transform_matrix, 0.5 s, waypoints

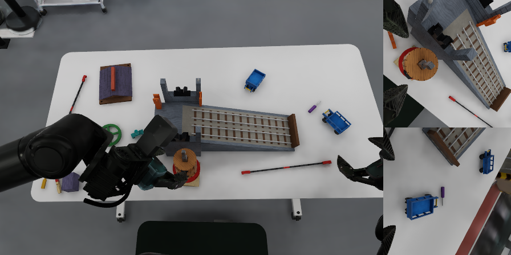R 419 -458 78, 76 18 -62, 45 -84 30, 95. L 328 68 184, 31 -37 -88, -72 -70 4, 75. Camera 146 -4 860, 39 4 -92, 2 -100 -4
right matrix: 0.467 0.449 0.762 0.419 0.507 -0.842 0.185 -0.458 0.724 0.300 -0.621 0.078; gripper: 0.095
left matrix: 0.624 -0.716 0.312 0.328 -0.617 -0.697 -0.365 0.068 0.479 0.036 -0.877 0.184; gripper: 0.075

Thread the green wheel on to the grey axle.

left matrix: 0.851 -0.417 0.321 0.416 -0.382 -0.909 -0.166 0.244 0.361 0.019 -0.932 0.129; gripper: 0.095
